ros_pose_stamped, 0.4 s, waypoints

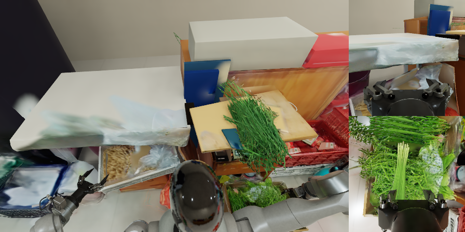R 183 -618 391, 9 9 -99, 99 12 10, 65. L 307 446 695, 88 -40 -25, -41 -91 1, 97. Camera -117 50 1527, 69 -2 -72, -6 -100 -3
right_pose: {position: {x: 0.1826, y: -0.6179, z: 0.3906}, orientation: {x: 0.661, y: 0.747, z: 0.063, w: 0.001}}
right_gripper: {position: 0.0651}
left_pose: {position: {x: 0.3068, y: 0.4456, z: 0.6951}, orientation: {x: 0.775, y: -0.164, z: 0.597, w: 0.130}}
left_gripper: {position: 0.0966}

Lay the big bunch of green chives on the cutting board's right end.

right_pose: {position: {x: 0.1504, y: -0.6306, z: 0.3641}, orientation: {x: 0.713, y: 0.696, z: 0.065, w: -0.055}}
